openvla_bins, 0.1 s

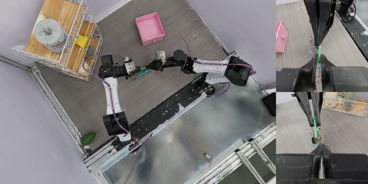R 56 -147 1047, -99 11 12, -9 -98 16, 3. L 6 -130 1009, 93 -23 27, 27 95 -12, 4. Camera 1181, 0 -11 -99

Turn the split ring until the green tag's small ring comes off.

128 128 128 128 128 129 0 128 128 128 128 128 128 0
